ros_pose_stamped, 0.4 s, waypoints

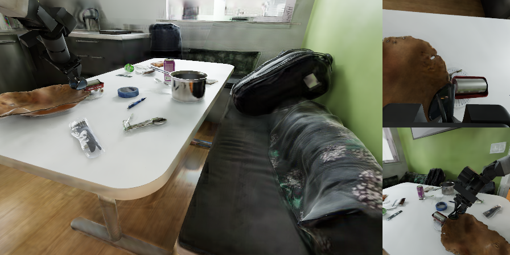R 449 282 99, 25 63 -73, 91 11 41, 14. Camera 190 -508 299, 68 55 -48, 65 -76 4
pose: {position: {x: 0.4493, y: 0.2817, z: 0.0994}, orientation: {x: -0.565, y: -0.740, z: -0.352, w: 0.099}}
gripper: {position: 0.0137}

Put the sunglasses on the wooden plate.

pose: {position: {x: 0.4017, y: 0.3068, z: 0.1144}, orientation: {x: -0.593, y: -0.704, z: -0.385, w: 0.069}}
gripper: {position: 0.0100}
